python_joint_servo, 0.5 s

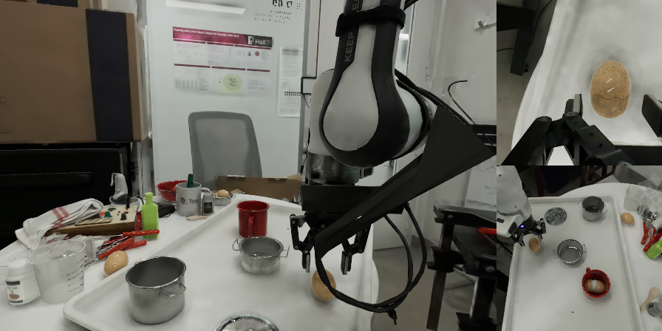R joints 11 35 -3 -146 33 181 48, 402 7 58, 0 -1 -100, 95 31 0, 62. Camera 350 485 331, 39 -90 -18, -92 -40 1
arm.servo_j([0.194, 0.609, -0.050, -2.551, 0.585, 3.158, 0.831])
arm.gripper.move(0.062)

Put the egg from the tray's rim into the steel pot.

arm.servo_j([0.117, 0.702, 0.019, -2.500, 0.582, 3.210, 0.820])
